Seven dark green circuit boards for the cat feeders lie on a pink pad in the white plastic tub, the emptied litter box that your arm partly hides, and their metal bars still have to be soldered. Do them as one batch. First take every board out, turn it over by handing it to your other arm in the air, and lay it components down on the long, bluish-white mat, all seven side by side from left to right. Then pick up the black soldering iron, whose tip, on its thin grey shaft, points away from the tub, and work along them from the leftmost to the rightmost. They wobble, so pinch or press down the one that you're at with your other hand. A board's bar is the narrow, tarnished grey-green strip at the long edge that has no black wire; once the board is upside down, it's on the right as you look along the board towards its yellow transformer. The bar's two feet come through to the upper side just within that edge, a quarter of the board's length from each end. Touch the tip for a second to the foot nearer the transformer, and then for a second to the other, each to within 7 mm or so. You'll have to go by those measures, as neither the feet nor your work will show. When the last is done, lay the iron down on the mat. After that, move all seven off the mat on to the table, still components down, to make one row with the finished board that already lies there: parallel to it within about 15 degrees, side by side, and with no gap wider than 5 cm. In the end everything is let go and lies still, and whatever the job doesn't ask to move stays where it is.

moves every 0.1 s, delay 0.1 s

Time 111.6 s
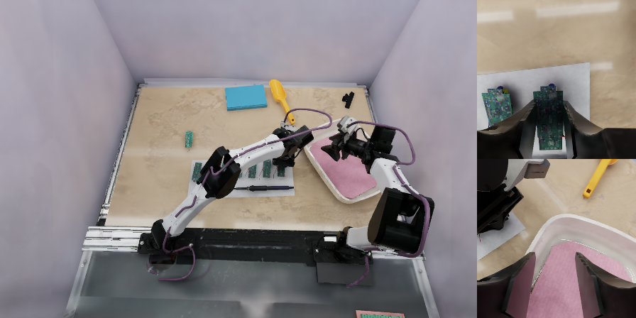C561 R575706379432537564564488575047 L540740374504591540599501487029

L501496501
L501495501
L501496501
L501496501
L502496501
L502496501
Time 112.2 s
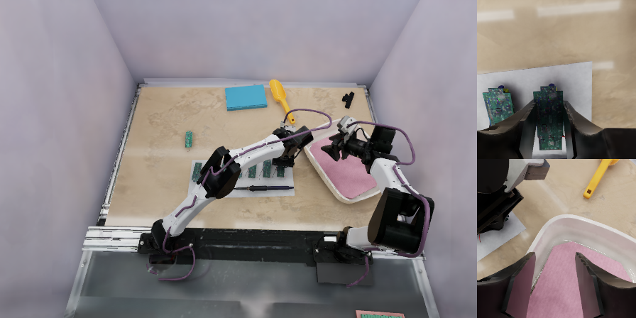C561 R574706379432537564564488576047 L539740373504592540599501487029

L502497501
L501498501
L501498501
L501498501
hold
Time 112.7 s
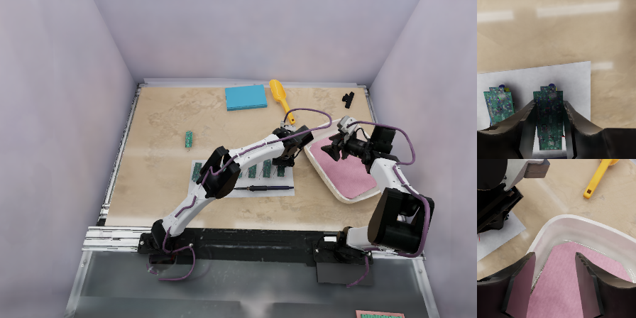C561 R574706379432537564564488576047 L539739374505591540599501487029

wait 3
L501505500
L500509500499500501490
L500512499
L499515499
L499515499
L499516499498500502490
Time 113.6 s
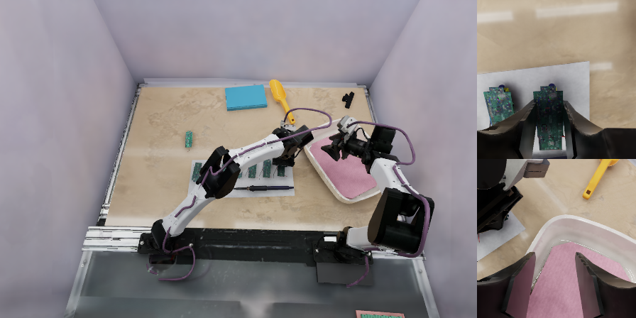C561 R574706379432536564564487576047 L539739374505591540599501487029

L499513499
L500512499
L500512499
L500512500
L500512500499500502518
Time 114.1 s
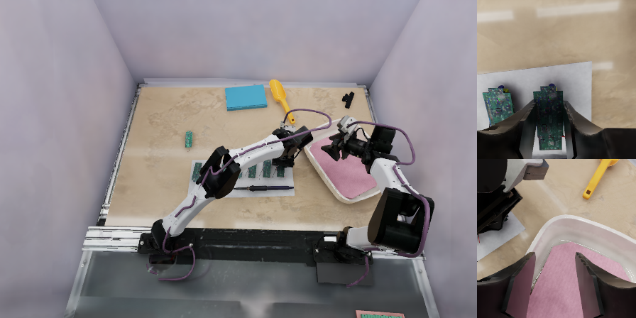C561 R574706379432536564564487576047 L539740373504591540599501487029

L500511499499500502518
L500510500499500501516
L500507499
L501502500
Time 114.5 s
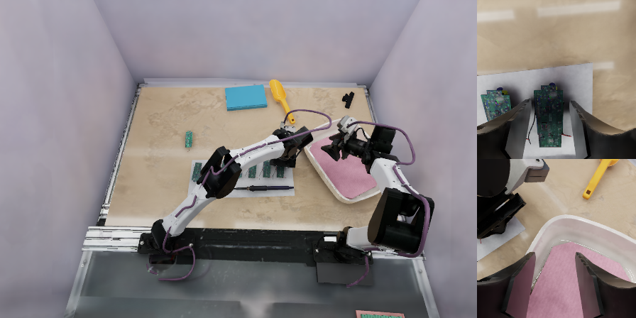C561 R574706379432536564564487576047 L539741374504592540599502487045

L502496500500500499500
L503486501502500497500
L503477501503500496500
L500467500503500496500
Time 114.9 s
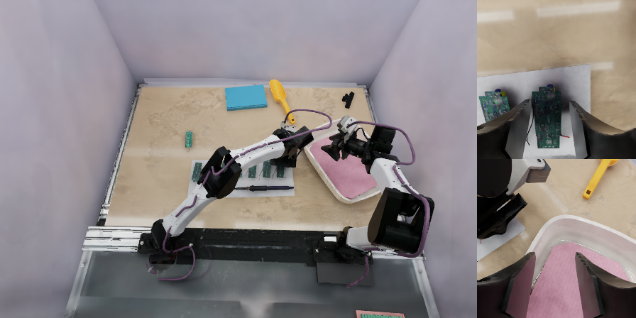C561 R574706379432536564564487576047 L540741374504591540599501487045

L497457499503500495500
L486445498507500493500
L475434498511500490500
R491501494500495500500 L453441494514501490500
R483503489500491500500 L443450496518501489500
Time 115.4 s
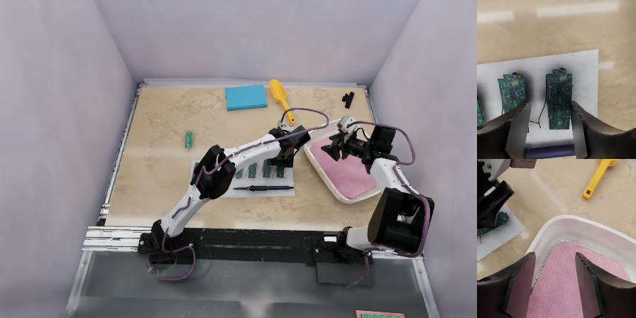C561 R574706379432536564564487576047 L534734370506591541599500486045

R468504483500485500500 L430467497518500491500
R456505477500480500500 L425478499519499493500
R440506470500476500500 L424483498518499494500
R433507465500476500500 L424484495519500494500
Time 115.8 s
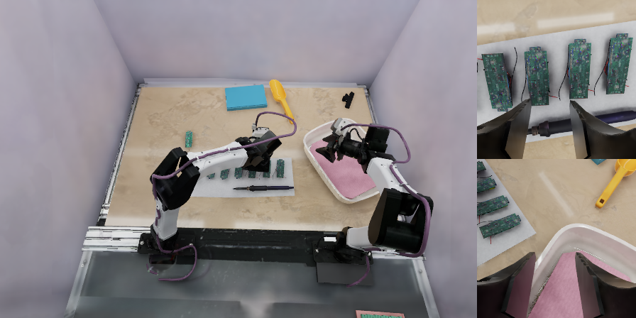C561 R567707376425536556554486583047 L510728364511587549599497485045

R429508462500476500500 L425483494518501494500
R429507462500476500500 L424484492518502495500
R431505467502477501500 L427487492517502496500
R432504470503479501500 L429491489516503496500
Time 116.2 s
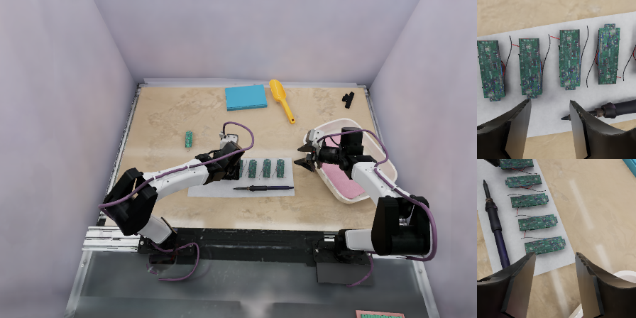C561 R541709364412536530526485595047 L481726358513579561599495485045

R433509472503481501500 L438495489515503496500
R435515474503484501500 L445497489514503496500
R452532483502488500500 L458498491512503497500
R469545490501492499500 L466499493511503497500
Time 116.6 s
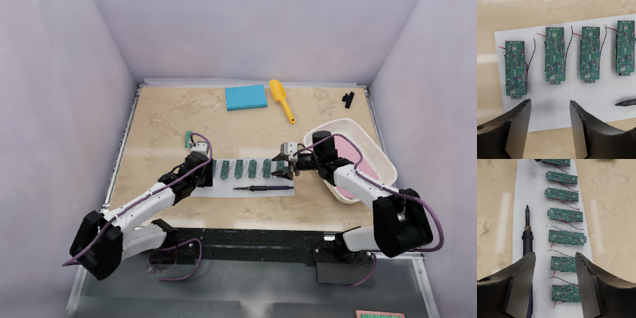C561 R519712353406533508502482598047 L460726354514570570599493487045

R488548499500498499500 L477499495509502498500
R497544502499501498500 L483501497507501498500
R500532502499502498500 L493501499505501499500
R501523501499502498500 L498502499503501499500
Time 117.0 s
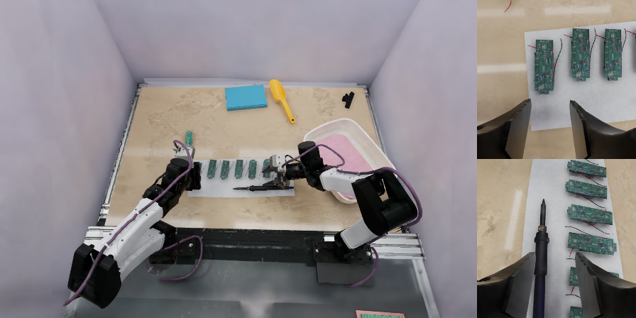C561 R517725351406535503498486599047 L453724353514564575599492488045

R501514501 L500503500
R501510500 L501503500
R501508500 L501502500
R501507500 L501502500
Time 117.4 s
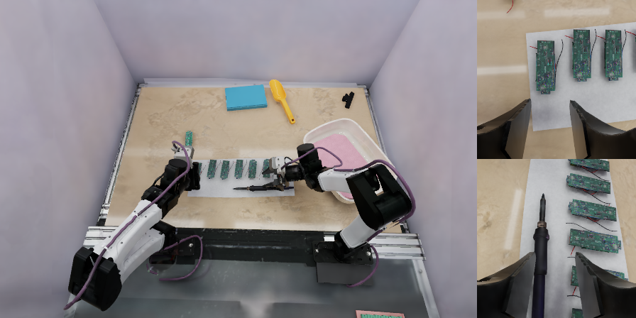C561 R516728351406535504498485599047 L453724353514564576599492488045

R501508499498502498500
R502509499498502498500
R501508499498502498500
R501506499
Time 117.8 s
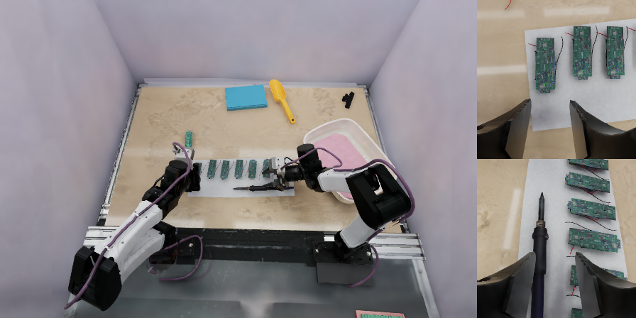C561 R517729351407536504499485599047 L453726353515564576599492487045

hold
hold
hold
hold
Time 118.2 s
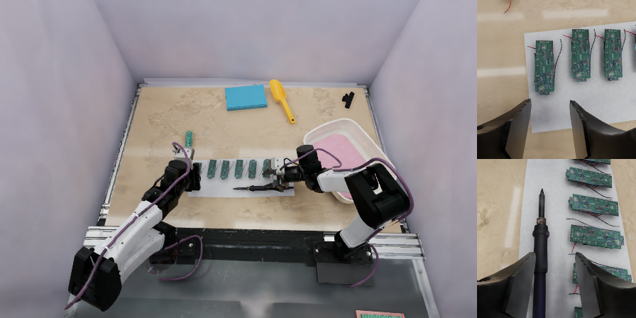C561 R517730351407537505500486599047 L453725353515563576599492487045

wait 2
R496506497497499499494
R492513495494499499494
R491520493492499498500
R492523494491500497500
